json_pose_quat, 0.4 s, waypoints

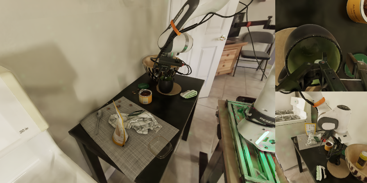R 510 -214 108, 20 8 -98, 92 34 21, 40. Camera 306 577 549, 36 -75 -55, -91 -40 -5
{"arm": {"position": [0.510, -0.214, 0.108], "rotation": [0.059, 0.569, 0.816, 0.087], "gripper": 0.040}}

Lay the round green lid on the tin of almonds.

{"arm": {"position": [0.540, -0.213, 0.156], "rotation": [0.057, 0.570, 0.815, 0.088], "gripper": 0.057}}
